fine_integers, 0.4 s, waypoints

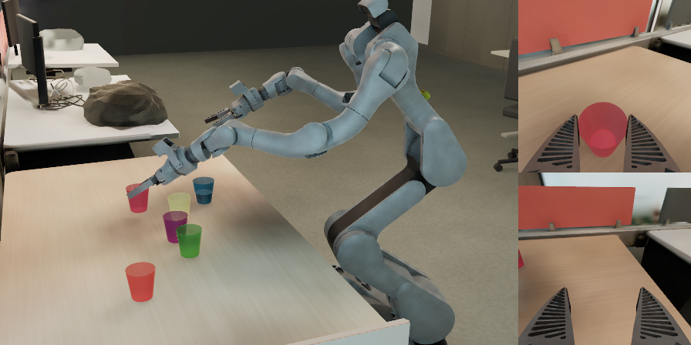R 531 -450 192, 88 6 -47, 7 -100 0, 119. L 791 3 101, 76 -30 -57, -37 -93 0, 84. Base. Camera 611 1962 865, -11 -93 -34, -99 12 0
53110,-44990,19156,-26617,-879,-15947,11904,79079,315,10115,25945,-5034,13561,8418,0,0,0

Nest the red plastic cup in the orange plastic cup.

53113,-45005,19145,-26627,-874,-15947,11903,78710,7335,15976,26396,-4097,13800,7319,0,0,3
